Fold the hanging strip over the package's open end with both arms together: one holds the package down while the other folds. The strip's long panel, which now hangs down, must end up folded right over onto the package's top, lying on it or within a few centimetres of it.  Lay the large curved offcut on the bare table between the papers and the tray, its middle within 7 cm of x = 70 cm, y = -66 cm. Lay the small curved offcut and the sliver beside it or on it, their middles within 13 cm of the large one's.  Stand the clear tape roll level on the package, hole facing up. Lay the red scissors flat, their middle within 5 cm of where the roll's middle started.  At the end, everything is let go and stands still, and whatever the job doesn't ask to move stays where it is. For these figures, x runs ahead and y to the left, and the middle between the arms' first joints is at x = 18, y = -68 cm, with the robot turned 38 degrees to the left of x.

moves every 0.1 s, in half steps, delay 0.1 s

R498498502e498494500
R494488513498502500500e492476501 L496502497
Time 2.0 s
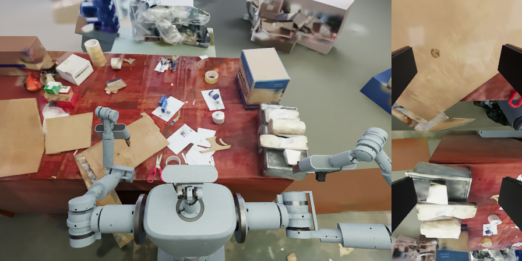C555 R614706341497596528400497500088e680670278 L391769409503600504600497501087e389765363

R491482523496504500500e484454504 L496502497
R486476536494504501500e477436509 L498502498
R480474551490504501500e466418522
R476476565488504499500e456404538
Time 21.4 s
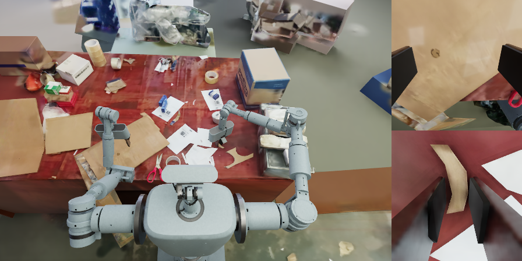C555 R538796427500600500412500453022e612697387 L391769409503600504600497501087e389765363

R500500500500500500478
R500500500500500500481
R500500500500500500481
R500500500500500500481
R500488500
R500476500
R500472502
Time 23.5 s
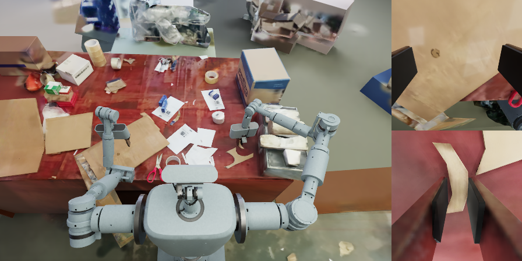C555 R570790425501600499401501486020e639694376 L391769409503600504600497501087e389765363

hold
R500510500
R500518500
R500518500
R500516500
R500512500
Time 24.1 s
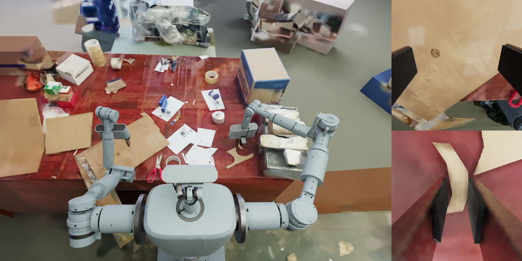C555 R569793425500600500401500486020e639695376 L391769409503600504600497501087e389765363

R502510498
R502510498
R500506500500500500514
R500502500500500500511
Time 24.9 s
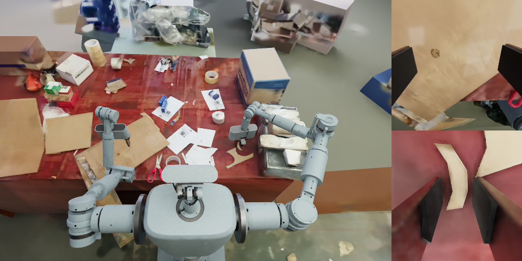C555 R569795425500600500401500486031e638695376 L391769409503600504600497501087e389765363

R500488500
R500476500
R498474500
R498472502
R500484502
R500496500
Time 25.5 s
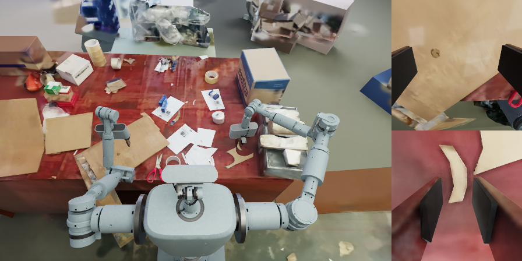C555 R569790425500600500401500486031e638694376 L391769409503600504600497501087e389765363

hold
hold
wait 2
R491474491e502484498
R469412459500502504500e507446489
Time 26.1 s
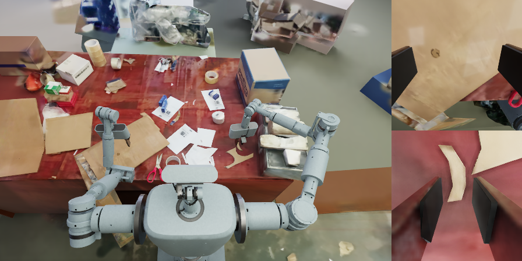C555 R569788424501600499401500485031e639689375 L391769409503600504600497501087e389765363

R454348419501502506500e517404474
R462320384e521380457
R480334365502498500500e522380445
R497370373502496496500e518400445
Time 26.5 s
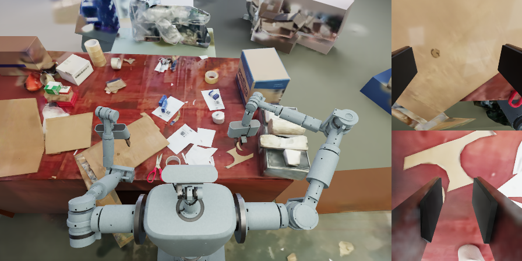C555 R560754400498600499401498486031e641672369 L391769409503600504600497501087e389765363

R506424419503498494500e510438463
R505470471e504476483
R502494496
hold
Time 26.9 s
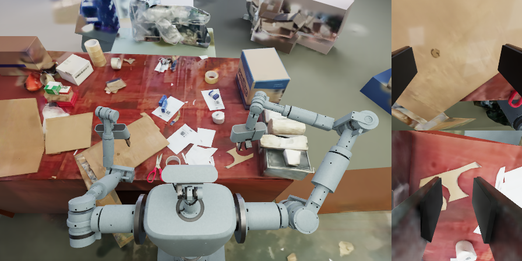C555 R561744389501600500401501486031e643661363 L391769409503600504600497501087e389765363

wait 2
L505500505e500500500
L515502522504506500500e500496504
L528502545508512499500e501492508
L544502563510518499500e504486514
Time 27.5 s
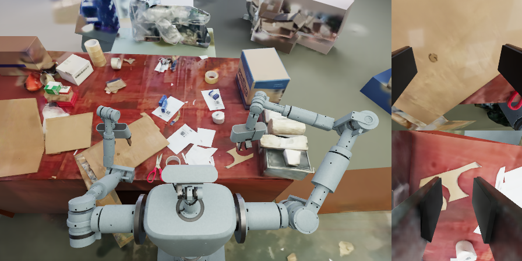C555 R561744389501600500401501486031e643661363 L394769414503600507600497497087e389764364

L560502579512522497500e504482518
L573504590514524496500e504478520
L586506596514528496500e505476522
L599508599516530496500e505472524
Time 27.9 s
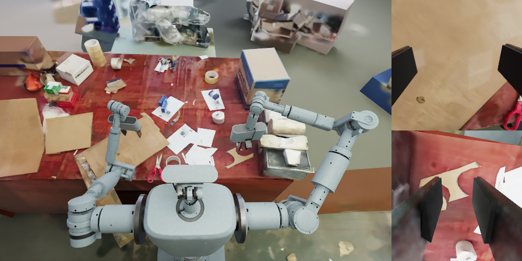C555 R561744389501600500401501486031e643661363 L410770434509598516597495477087e390760368

L607512598517528494500e507472523
L612516593515528494500e507470523
L614516589517528494500e507468525
L609520582515526494500e507468523
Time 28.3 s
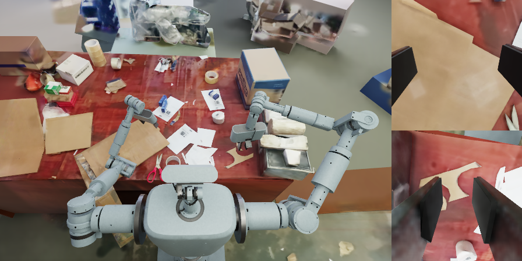C555 R561744389501600500401501486031e643661363 L432773453517595525591495458087e391755372

L601524572515522494500e509468521
L595522567515520494500e508470519
L584522560513518494500e508468519
L571520554513514494500e506470517
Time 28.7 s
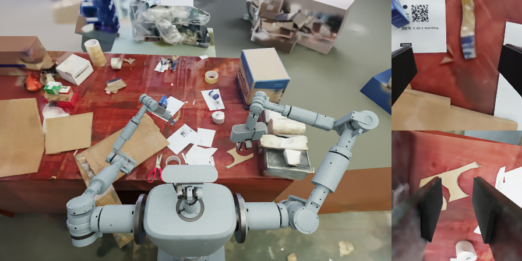C555 R561744389501600500401501486031e643661363 L456779471528590534581496442087e393747377

L558520547512512497500e506474515
L545518541510510499500e508478513
L534512532510508497500e505482509
L521510524508504497500e503488506
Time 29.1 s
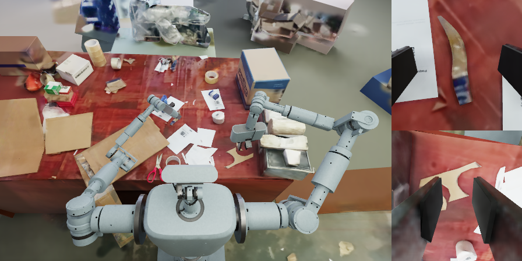C555 R561744389501600500401501486031e643661363 L468782480534586539576499435087e394742380

L510508513e502492504
L502502504e502494504
hold
hold
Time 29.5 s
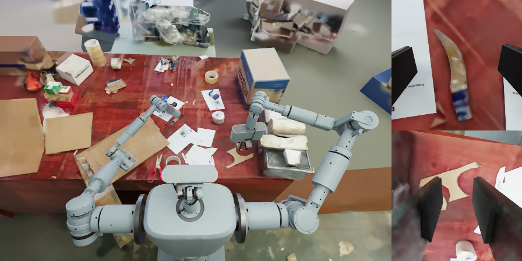C555 R561744389501600500401501486031e643661363 L469783481535585540576500435087e395741380

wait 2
L500502500500500500460
L500504498500500500460
L502506498500500500469
L500506498500500500488
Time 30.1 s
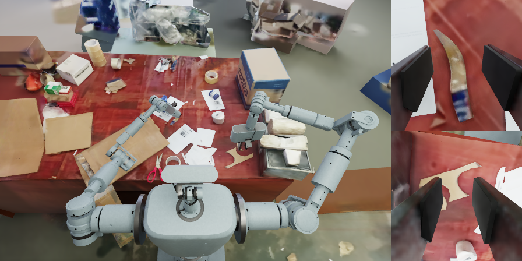C555 R561744389501600500401501486031e643661363 L469783481535585540576500435048e395741380

L500504500500500500495
L500506500
L500506500e509510495
L500506500e511512495
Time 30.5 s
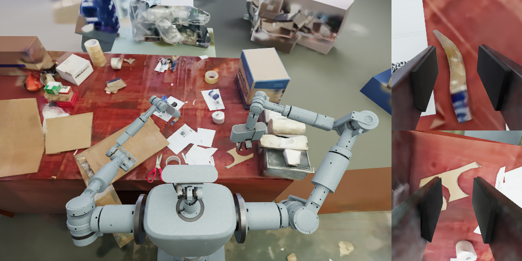C555 R561744389501600500401501486031e643661363 L468783482535584541576500435041e395742380

L502504500
L500506498
L498506500
L500506500
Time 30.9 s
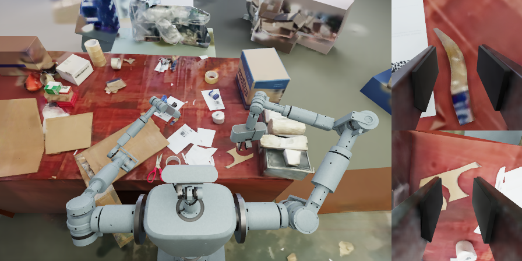C555 R561744389501600500401501486031e643661363 L469784482535585541576500435041e396743379

L500504500
L498506500
hold
hold
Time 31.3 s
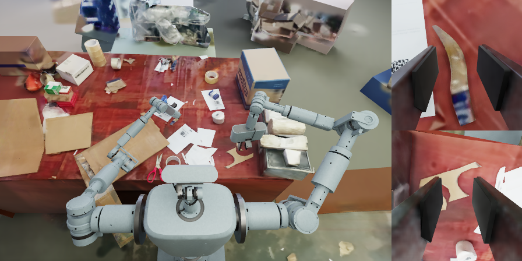C555 R561744389501600500401501486031e643661363 L469785481535585540576500435041e396744379

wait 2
L500512500500500500495
L500524498500500500495
L502528496
L502528496
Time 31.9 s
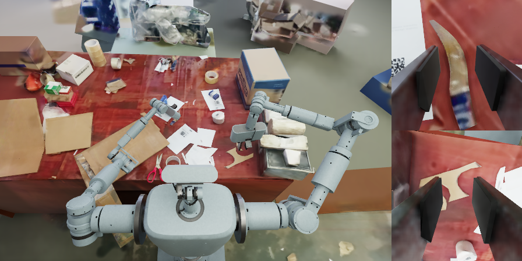C555 R561744389501600500401501486031e643661363 L469789481535585540576500435037e396745378

L500518498
L500514498
L500516500
L500514500
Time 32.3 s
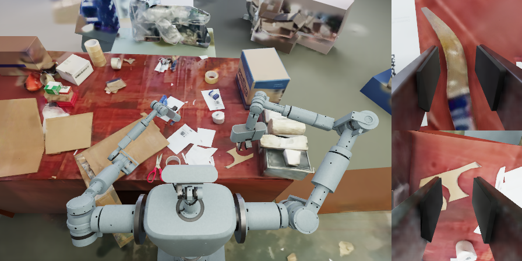C555 R561744389501600500401501486031e643661363 L469793481535585540576500435037e396747378

L500510500
L500508500
L500506500
L500504500500500500490
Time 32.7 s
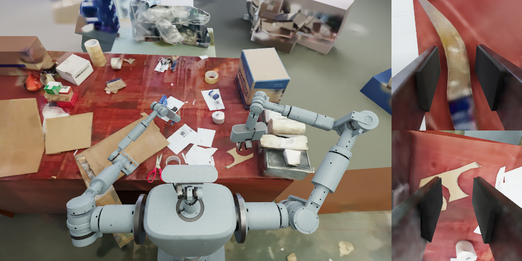C555 R561744389501600500401501486031e643661363 L469794481535585540576500435037e396748377

L500504498500500500490
L500502498500500500470
L500500500500500500472
L500500500500500500479
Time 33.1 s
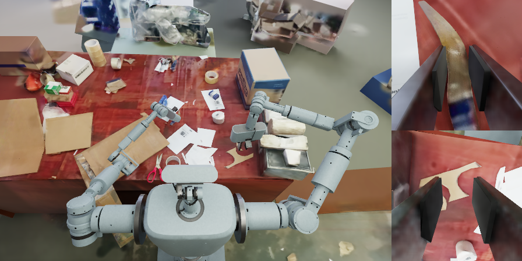C555 R561744389501600500401501486031e643661363 L469794482535584541576500435022e396748377

L500502500500500500479
L500502500500500500479
L500488500
L500476500
L500470500
L500470500
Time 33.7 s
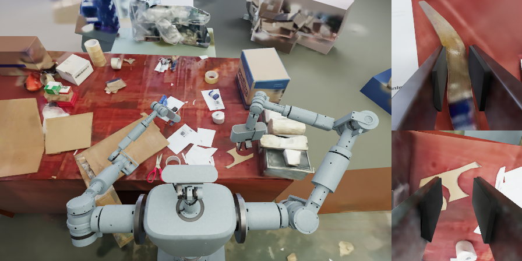C555 R561744389501600500401501486031e643661363 L469793481535585540575500434022e396747377

L500470502
L500470502
L500470502
L502480502
